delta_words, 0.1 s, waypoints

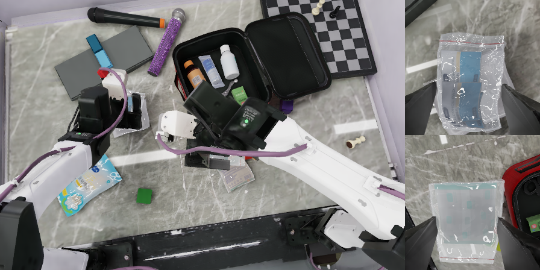R 15 614 102, -41 91 -3, 3 5 100, 77. L -233 736 231, 10 72 68, 99 0 -14, 85. Camera 767, -1 98 20, 100 1 0

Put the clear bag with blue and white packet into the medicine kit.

R right 9 up 7 away 46 tipnear 3 ccw 8 close 5 L down 8 near 3 cw 1
